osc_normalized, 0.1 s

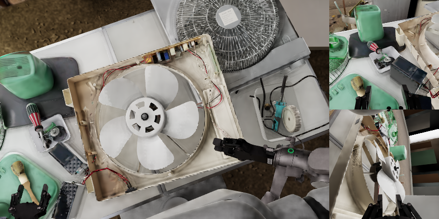R 177 -160 188, 56 76 -33, 39 11 91, 24. L 246 341 127, 84 -30 -44, -33 -94 1, 57. Camera 151 -1 1017, 19 -7 -98, -36 -93 0

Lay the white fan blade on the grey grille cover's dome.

[0.075, -0.002, 0.003, -0.066, -0.090, 0.022, 0.28, 0.002, 0.005, 0.000, -0.003, -0.002, 0.008, -0.63]
